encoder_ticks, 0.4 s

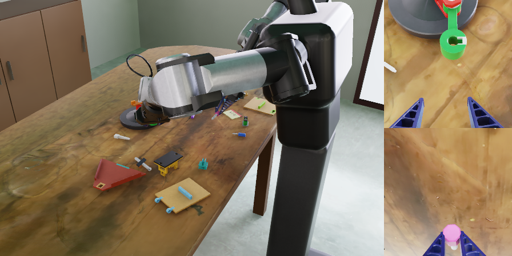R joints -72 -76 86 -138 -46 44 99, 296 -91 64, 28 35 -89, -96 11 -26, 15. L joints -68 81 -81 -114 68 21 74, 436 147 94, 47 -53 -71, -75 -66 0, 43. Camera -241 1130 788, 40 -76 -51, -88 -47 0
1231,1183,3031,477,1524,2549,3175,15,1276,2971,1123,746,2818,2282,2891,43

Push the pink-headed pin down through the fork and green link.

1215,1223,3010,507,1554,2563,3019,0,1276,2971,1123,746,2818,2282,2891,44
